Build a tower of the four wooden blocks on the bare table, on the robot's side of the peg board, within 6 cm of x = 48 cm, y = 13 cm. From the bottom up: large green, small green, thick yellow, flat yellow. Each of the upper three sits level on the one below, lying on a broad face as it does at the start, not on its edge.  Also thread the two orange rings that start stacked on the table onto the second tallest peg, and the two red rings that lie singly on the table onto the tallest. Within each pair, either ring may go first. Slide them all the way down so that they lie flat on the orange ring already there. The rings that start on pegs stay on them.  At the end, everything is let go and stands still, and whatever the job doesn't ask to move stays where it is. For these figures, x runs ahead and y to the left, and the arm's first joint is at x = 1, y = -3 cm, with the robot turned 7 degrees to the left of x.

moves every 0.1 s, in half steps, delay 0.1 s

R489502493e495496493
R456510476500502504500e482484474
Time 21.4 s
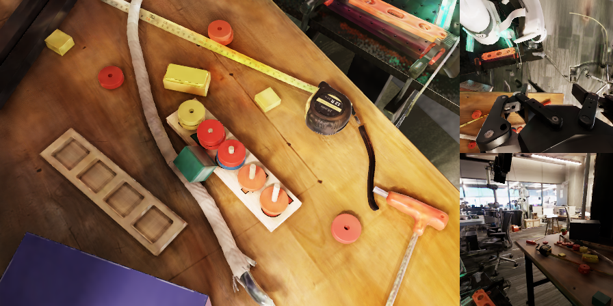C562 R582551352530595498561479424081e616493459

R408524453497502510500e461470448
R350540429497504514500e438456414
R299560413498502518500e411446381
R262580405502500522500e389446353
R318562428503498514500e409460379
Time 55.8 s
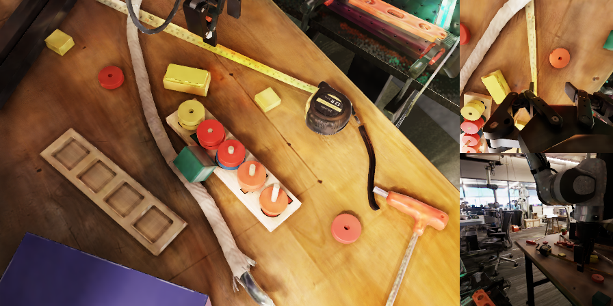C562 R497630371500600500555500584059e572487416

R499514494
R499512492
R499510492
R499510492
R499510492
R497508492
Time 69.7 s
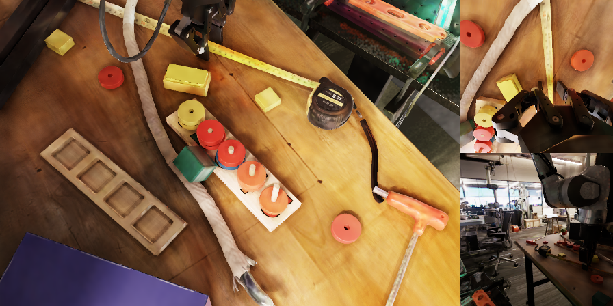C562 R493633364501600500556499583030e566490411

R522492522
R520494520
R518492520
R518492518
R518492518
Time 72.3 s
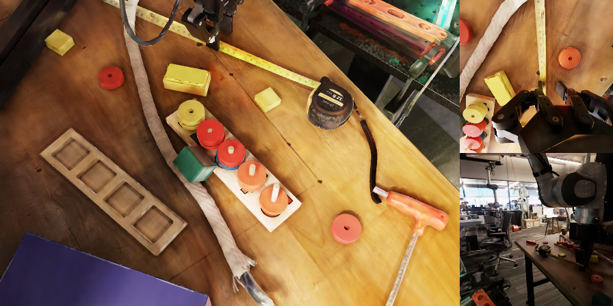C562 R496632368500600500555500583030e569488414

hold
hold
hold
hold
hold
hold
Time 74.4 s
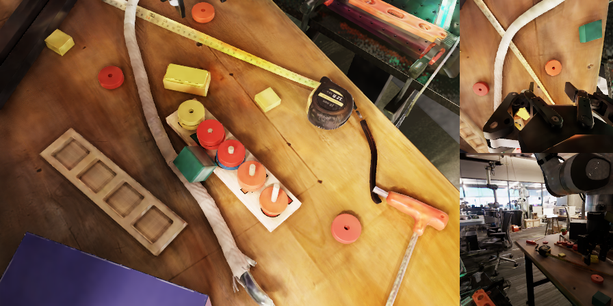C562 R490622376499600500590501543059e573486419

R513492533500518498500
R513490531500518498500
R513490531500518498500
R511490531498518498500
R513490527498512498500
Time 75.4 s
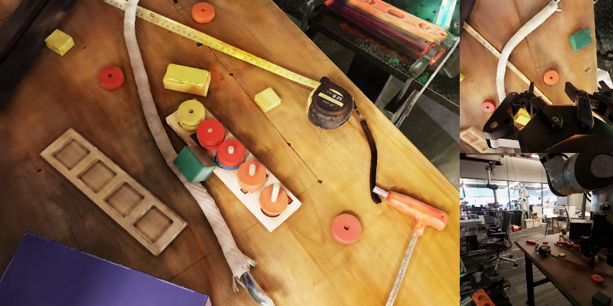C562 R488622381499600501596501529059e573486421

R517490508
R514492505
R510494501
R504498498
hold
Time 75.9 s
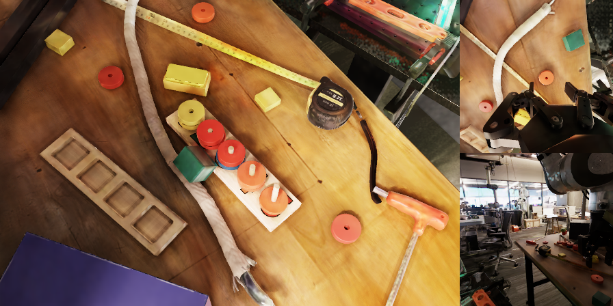C562 R490621383500600500596500528059e576485423

R498504498
R496504500
R496504500
R496504500
R496504500
R496504500
R496504500
R496504498
R496502498
R496500498
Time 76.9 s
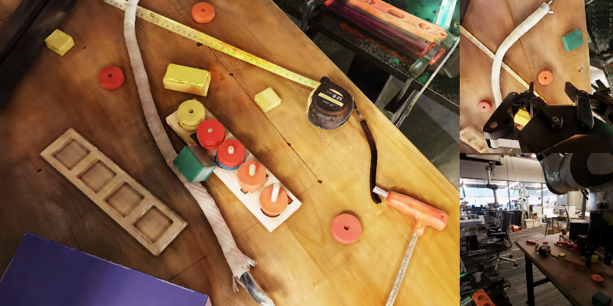C562 R491621383500600500596500528059e576485423

R494498497
R494498497
R496498498
hold
hold
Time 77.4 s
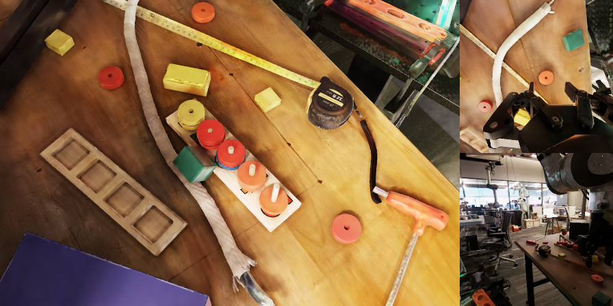C562 R490621383500600500596500528059e575485423

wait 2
R500518498
R500534498
R500540498
R496542498
R496540496
R496534496
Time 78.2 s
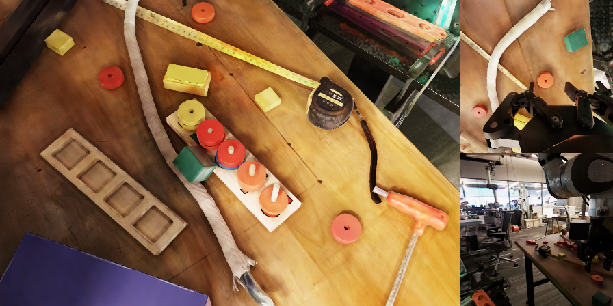C562 R491626383502600501596498528059e573486420

R496526496
R496522496
R497518494
R497516494
R497514494
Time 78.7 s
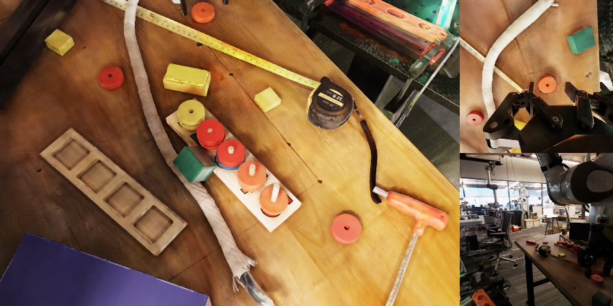C562 R491630383502600501596498528059e569487418

R496510496
R496508496
R496506496
R496506496
R497504494
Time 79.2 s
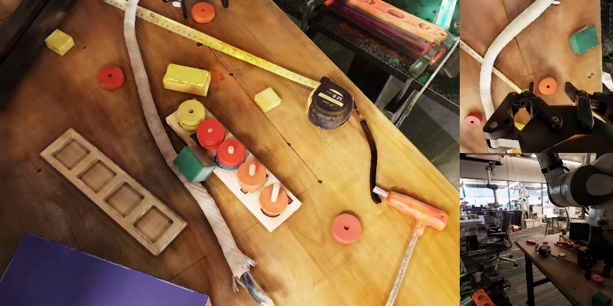C562 R490632383502600501596498528059e568488417

R497504494
R499504494
R496502496
R500502496500500504460
R502502498500500502460
R504502500500500502460
R506502501500500500460
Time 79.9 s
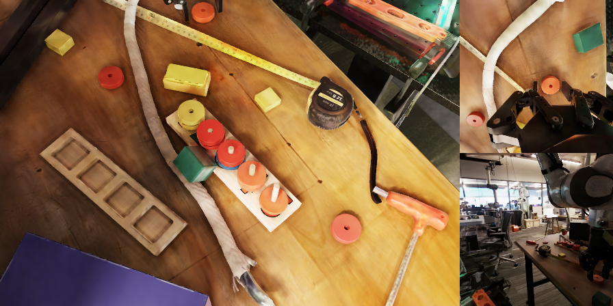C562 R489632382500600500596500528042e568488417

R506500501500500500462
R506500501500500500465
R506500501500500500465
R506500501500500500465
R506500501
R506500501
R506500501
R506500503
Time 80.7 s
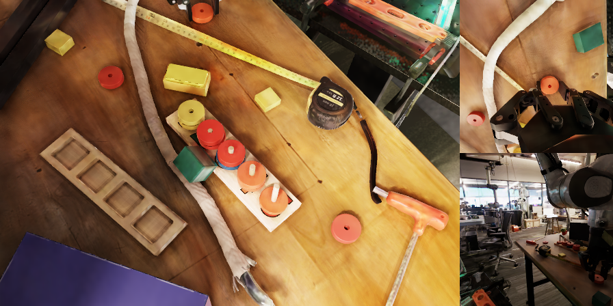C562 R490632382500600500596500529035e568488417

R504502502
R504502502
R502502502
R502502502
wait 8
R500470502
R500436502500498500490
R504398482500490500490
R508364461502480500490
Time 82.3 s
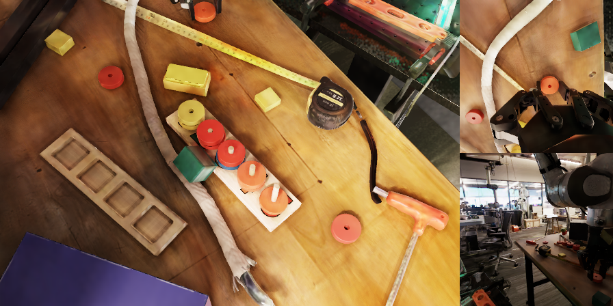C562 R491630382500600499596500529035e570487418

R510382435502480500490
R512410419502480500490
R513446411504484500490
R504470432506490499490
R501482430506490499490
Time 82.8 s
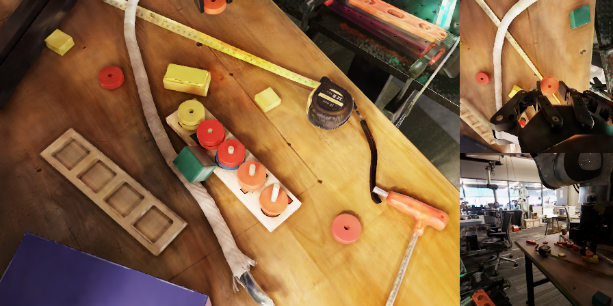C562 R495616369499600497591502541035e579485423

R497484425506490499490
R498486411506490499490
R495486425506492499490
R496488419506492499490
R496486415504492498490
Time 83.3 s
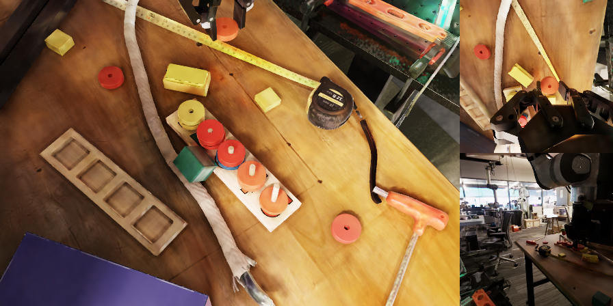C562 R499615356499600498588502548035e578485419

R499486405504490498490
R495486421504492498490
R498488415504492496490
R498488411504492496490
R501486402504492496490
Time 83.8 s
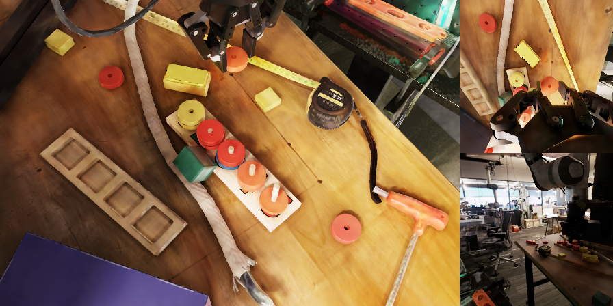C562 R502614342499600498584502554035e576487413

R498488415504494496490
R500488412504494496490
R499488409504492498490
R502488400504490498490
R498490415504494498490
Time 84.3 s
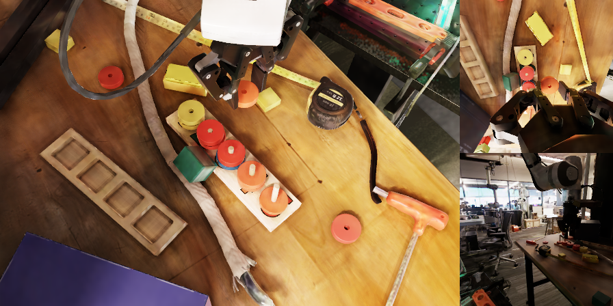C562 R505613328499600498580502560035e573489407

R498496419504494498490
R495502427504494498490
R494504433506494499490
R494502439506494499490
R491500445506496499490
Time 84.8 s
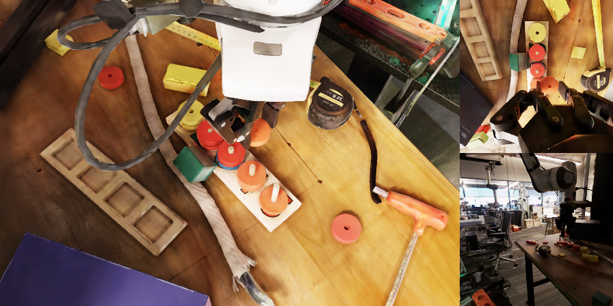C562 R508614315500600498576502565035e570492401

R488498459
R485502468
R484504478
R486508483
R486508483
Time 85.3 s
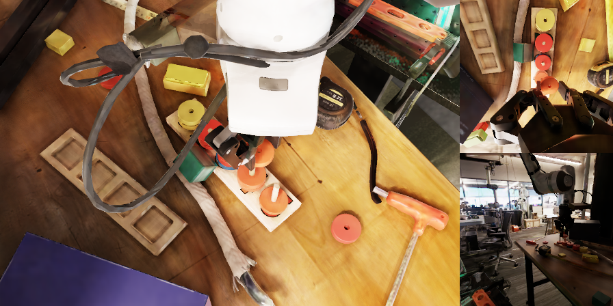C562 R509617310500600498575501567035e569494397

R486510481
R486508481
R484504480
R482498480
R482494480
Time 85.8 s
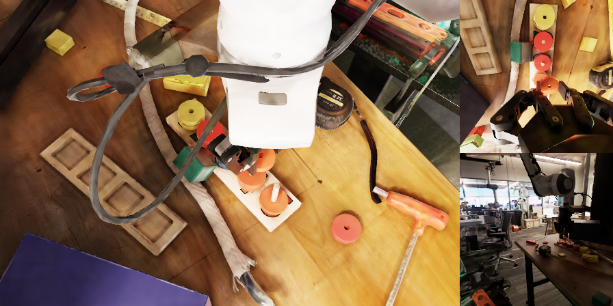C562 R509619310501600500575499566035e568495395

R482494482
R482494482
R482494482
R483494484
R489496491
R494498499
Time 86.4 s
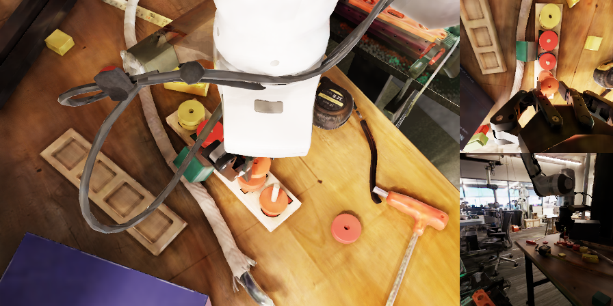C562 R508619308500600499575501566035e567496394

R498498504
R499498506
R501498506
R502498504
R504498504
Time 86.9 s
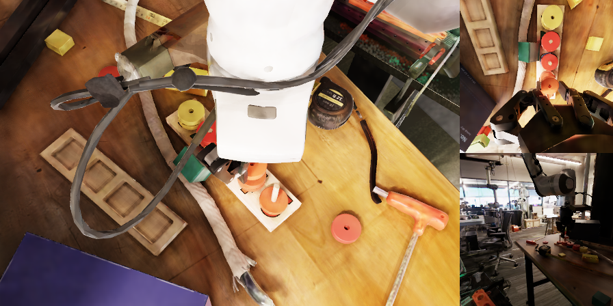C562 R507619308500600501575500566035e566496394

R502498502
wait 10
R502500502
hold
R502502502
R502504502
R502504502
R502504502
R502504502
R502504500
hold
R500504498
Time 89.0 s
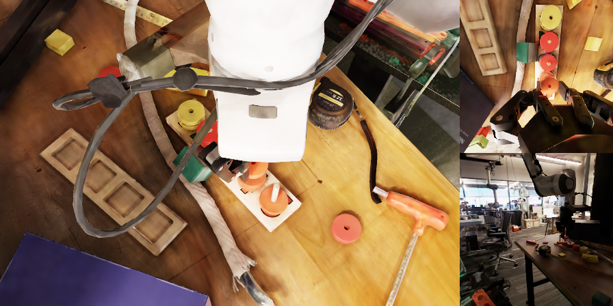C562 R507619308500600501575499566035e566496394

R498504498
R498504496
R498504496
R498504496
R498504496
R498506496
R498506496
R498506496
R498508496
R498512496
R498516496
R500522498
R500500500
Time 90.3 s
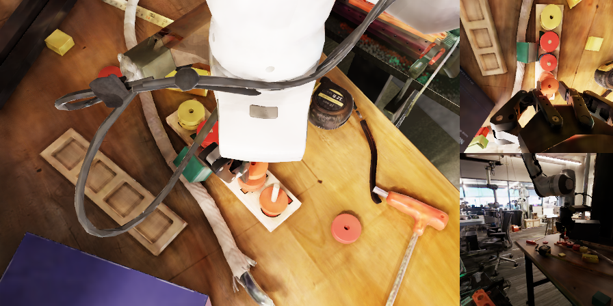C562 R507620308500600500575500566035e566496394

R500500500
R498494498
R498494498
R498500498
R498506498
R498508498
R498514498
R498520498
R498518498
R498514498
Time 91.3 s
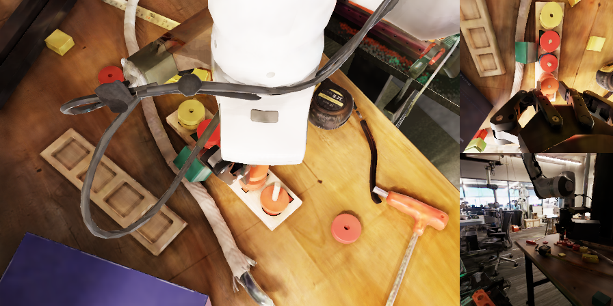C562 R507622308500600500575500566035e566497393

R498510498
R498506498
R498504498
R498504498
hold
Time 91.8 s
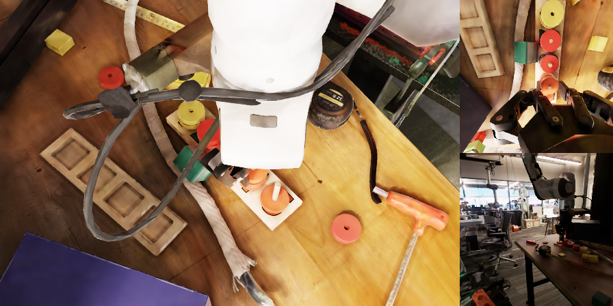C562 R507623308500600500575500566035e565497393

hold
hold
hold
hold
R498498498500500500516
R498498498500500500516
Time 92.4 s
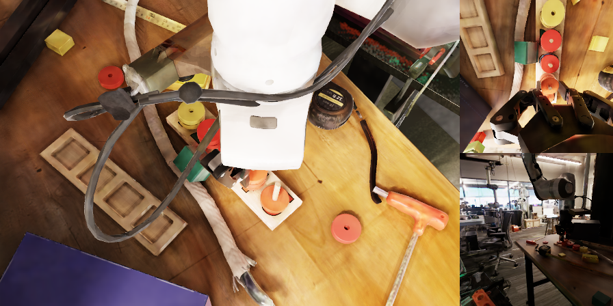C562 R507624308500600500575500566035e565497392

R498498498500500500516
R498498498500500500510
hold
hold
hold
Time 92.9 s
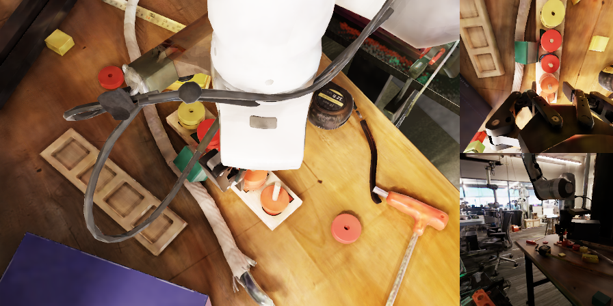C562 R507623308500600500575500566051e565497392

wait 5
R502470500
R504438498500502500500
R531430487500504500500
R560430480502506498500
R583442476502508498500
R597466471502510498500
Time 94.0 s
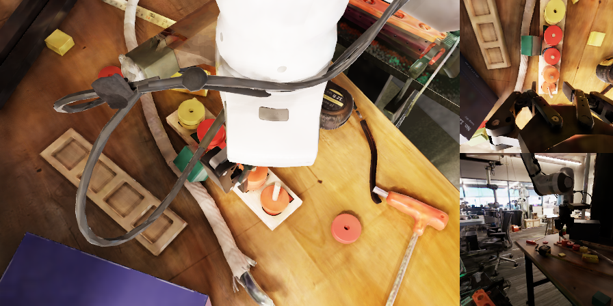C562 R509616304499600499575502566051e567496394

R599484469502512498500
R599498473504512498500
R573502489504510498500
R565508494504510498500
R555512495504510498500
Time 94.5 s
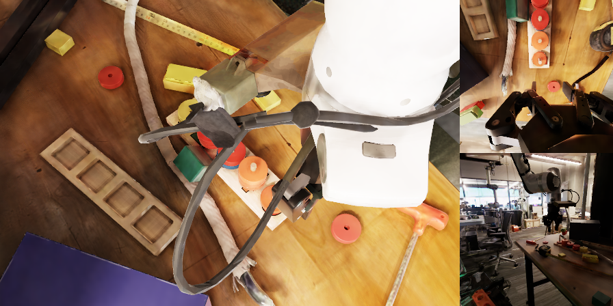C562 R525614295500600498577501564051e572495393

R553516495504510500500
R549518495504510500500
R543516494502508500500
R532512497502508500500
R522514500502508502500
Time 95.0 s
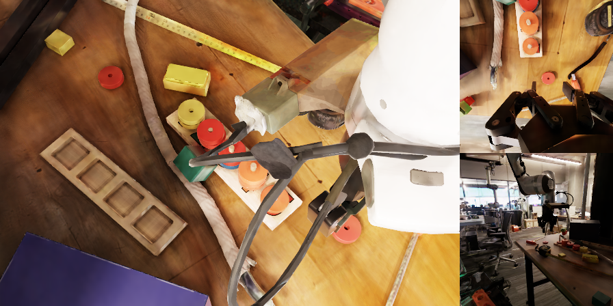C562 R533616293500600500578500563051e573495391

R514516501500508502500
R512518501500506502500
R510520501500506502500
R512522501500506502500
R512520501498506502500
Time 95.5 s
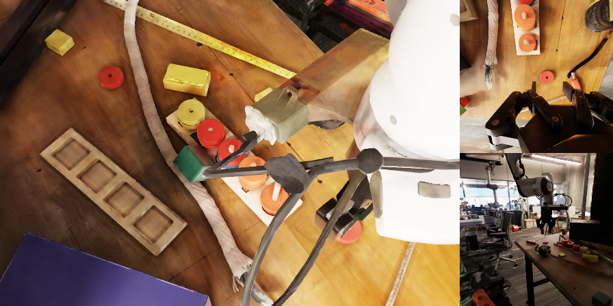C562 R535618292501600501578499562051e573496389

R510514501498506502500
R510508503498506502500
R510504505500506502500
R510502505500506502500
R508502505500506502500
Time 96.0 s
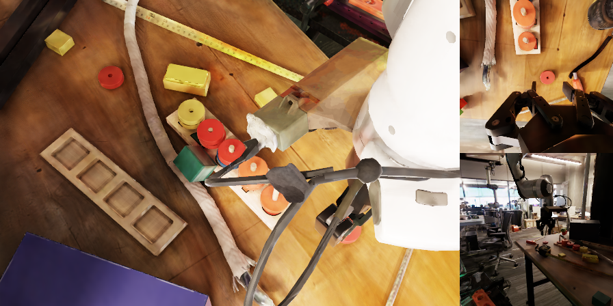C562 R535620292500600501578499562051e573497388

R508502505
R505500507
R503498506
R500496504
R500494504
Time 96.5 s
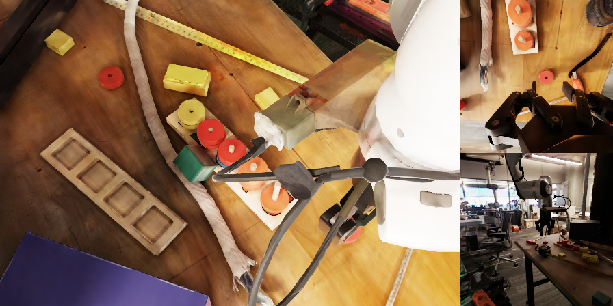C562 R537621292500600501580500560051e573497388

R500492504
R500494504
R500496502
hold
hold
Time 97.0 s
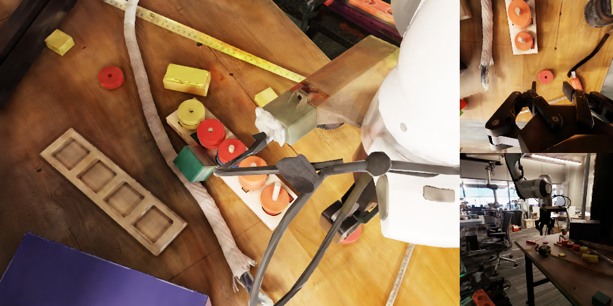C562 R537620292499600500580500560051e573496389

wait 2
R498522500
R498538500
R496546498498500498500
R494550495
R493548493
R495542491
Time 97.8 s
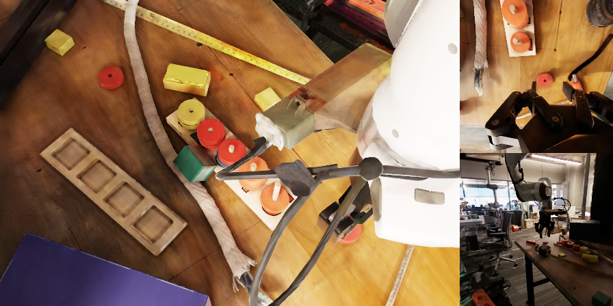C562 R537625293500600500580500560051e573497388

R495536489
R495530489
R495526489
R495524491
R495522491
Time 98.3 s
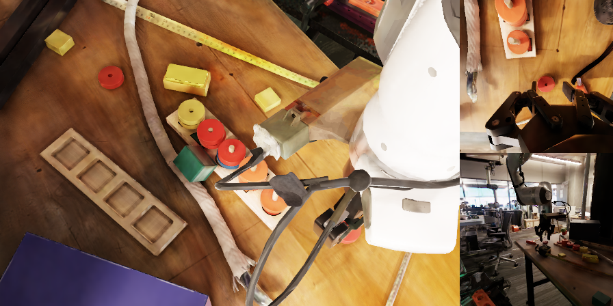C562 R537630293500600500580500560051e572499386

R495520491
R495518491
R495516491
R495514491
R495512491
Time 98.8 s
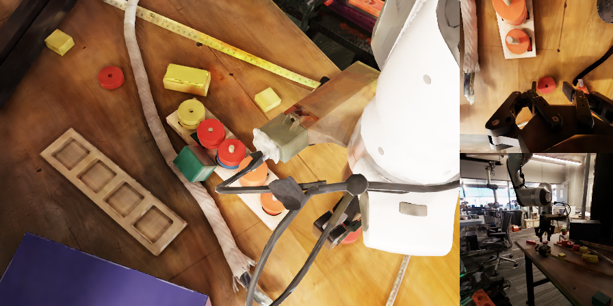C562 R537631293500600500580500560051e571500385

R495512491
R495510493
R495508493
R495504493500500500460
R495500493500500500460
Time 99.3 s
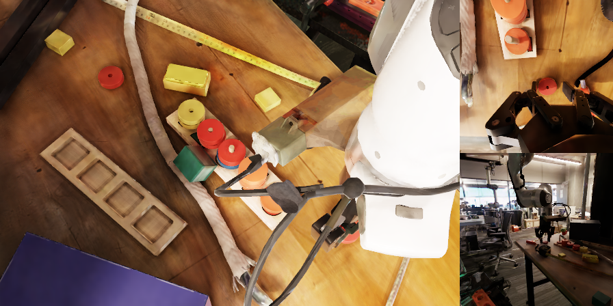C562 R537633293500600500580500560050e571500384

R497498494500498500460
R496498496500498500461
R498498500502498500464
R500500502502498500464
R500500502502500500464
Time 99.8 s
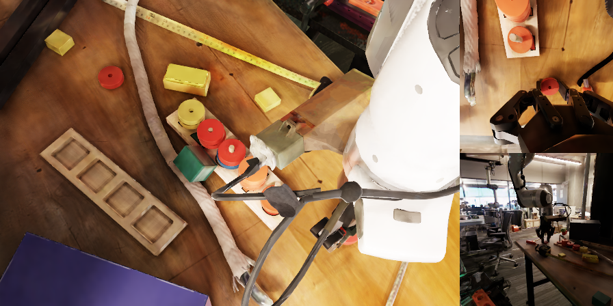C562 R536633292500600499580500560036e570501384

hold
hold
R502498502
R502498502
R504500502
R504500502
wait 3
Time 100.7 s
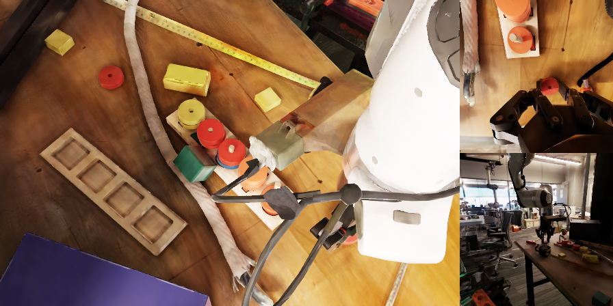C562 R536633292500600500580500560036e570501384

hold
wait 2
R498470502500500500490
R496442504500498500490
R466412515500494500490
R441392529498492500490
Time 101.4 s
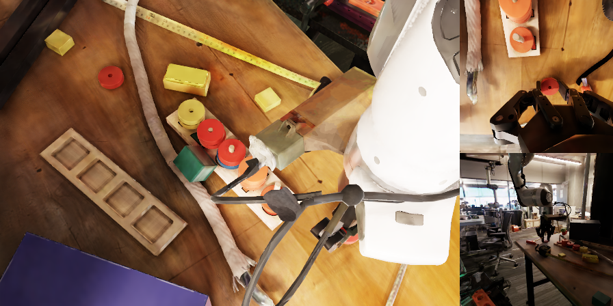C562 R536630292500600501580500560036e571500385

R414388542498490498490
R399396553498490498490
R413432546498490496490
R438468534496492496490
R464494523496492496490
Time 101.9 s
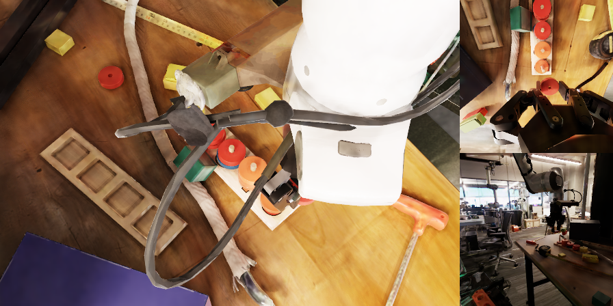C562 R518613298498600501577501564036e570495392

R481506514497492494490
R489508509497494494490
R495514506497496494490
R500518502497498494490
R502522498497498494490
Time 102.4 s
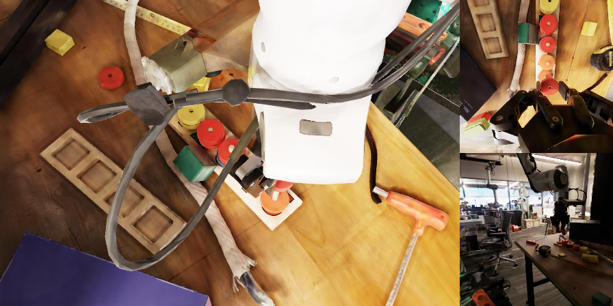C562 R513613301498600502575500566036e569495393

R502524496496498496490
R502524496494498495490
R501520494494498495490
R499514492492498497490
R499508492492498497490
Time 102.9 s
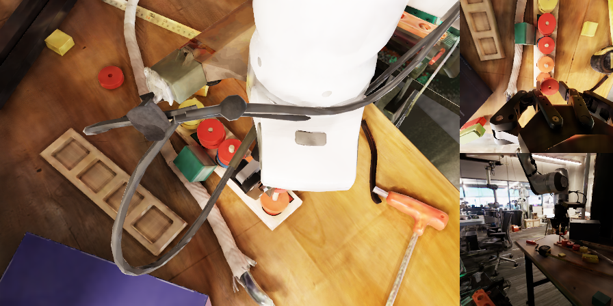C562 R514616302499600504575498566036e568496392

R499506490492498497490
R499504490492498497490
R499504490492498497490
R499506492492500497490
R501506494494500497490
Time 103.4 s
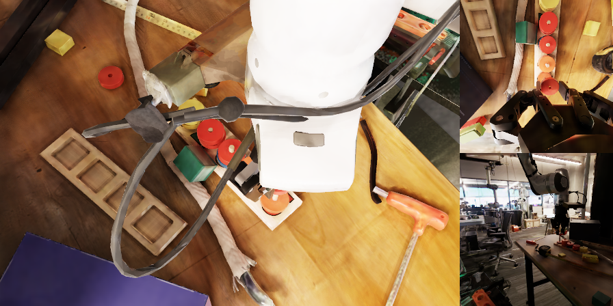C562 R514616302500600502575499567036e568496392

R502504498
R506502501
R506500501
R506500503
R504498502
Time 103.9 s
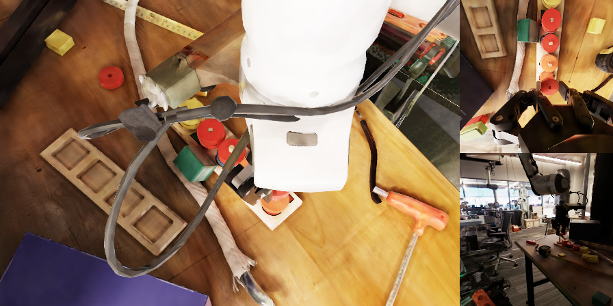C562 R513617301501600500575499567036e567497392

R502498504
R500496504
R500496504
R502496502
R502496502
R502496502
R502496502
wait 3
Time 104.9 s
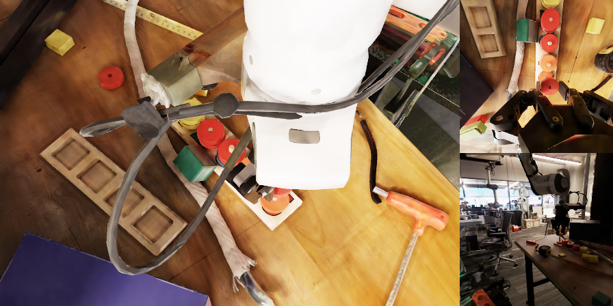C562 R514617301501600500575500567036e568496392

hold
hold
Re500500500
R500500498e500500500
R500498498e502500500
Re502500500
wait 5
R500500500
R500502500
hold
R500504500
R500504500
R498504500
R498506500
R498506500
R498506500
R500508500
R500508500
R500508498
R500508498
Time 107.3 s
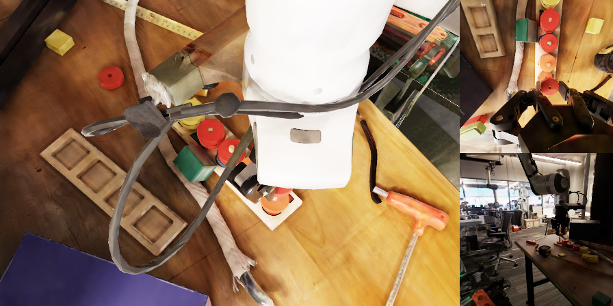C562 R514617301501600500575499567036e568496392

R498506498
R498504498
R498504498
R498504498
R498508498
R498510498
R498516498
R498522498
R500528500
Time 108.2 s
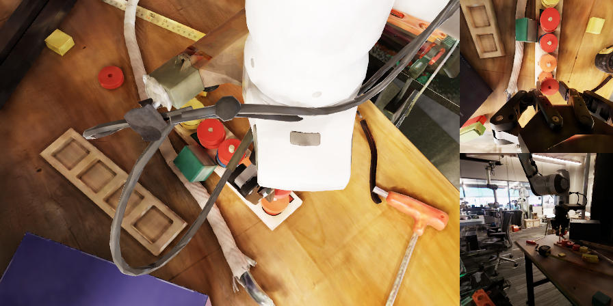C562 R514618301501600500575499567036e567497392

R500528500
R500524500
R500518500
R500516500
R500516500
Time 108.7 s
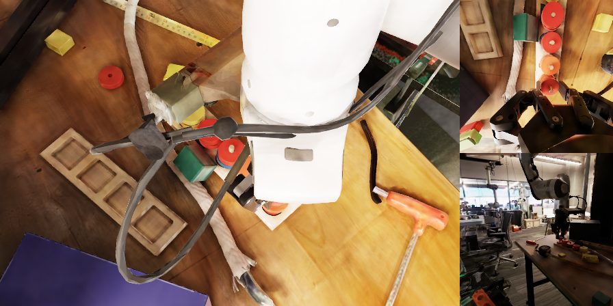C562 R514623301501600500575499567036e566498390

R500516502
R500518502
R500514502
R500510502
R500506500
